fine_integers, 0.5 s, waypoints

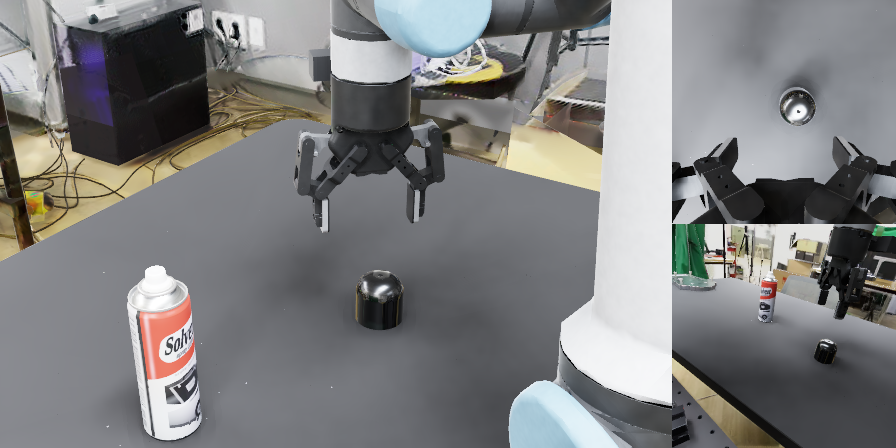R 457 -144 132, 0 0 -100, -64 -77 0, 85. Camera 10 475 535, 55 -69 -47, -78 -62 0
45693,-14360,13166,29521,-10671,-35,8492

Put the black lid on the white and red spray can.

45885,-16318,8581,29499,-10664,-42,8493
